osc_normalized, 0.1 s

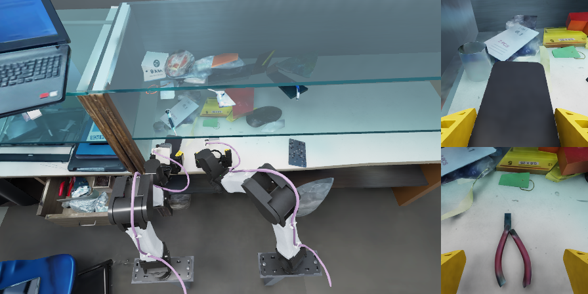R 425 33 49, 87 5 -48, 6 -100 1, 91. L 428 210 59, 95 -14 -26, -15 -99 -1, 70. Camera -132 -1 956, 54 0 -84, -4 -100 -3

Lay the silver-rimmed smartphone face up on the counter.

[-0.064, -0.006, 0.037, 0.061, -0.015, 0.042, -1.00, -0.045, -0.043, 0.048, 0.028, -0.032, -0.055, -0.41]
